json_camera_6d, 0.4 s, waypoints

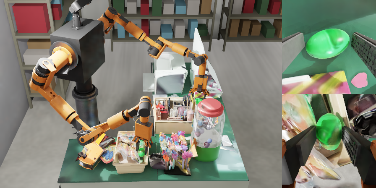R 5 297 1710, -5 81 58, 91 28 -31, 39. L 393 52 2226, -2 88 48, -97 -14 22, 69. Camera 1317, 0 -83 -56
{"right": {"position": [0.005, 0.297, 1.710], "rotation": [0.419, -0.511, 0.751, 0.907, 0.282, -0.314], "gripper": 0.039}, "left": {"position": [0.393, 0.052, 2.226], "rotation": [-0.257, 0.458, -0.851, -0.966, -0.143, 0.215], "gripper": 0.069}}

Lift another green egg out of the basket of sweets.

{"right": {"position": [0.005, 0.292, 1.706], "rotation": [0.418, -0.512, 0.750, 0.907, 0.281, -0.314], "gripper": 0.030}, "left": {"position": [0.393, 0.048, 2.223], "rotation": [-0.256, 0.458, -0.851, -0.966, -0.141, 0.215], "gripper": 0.073}}
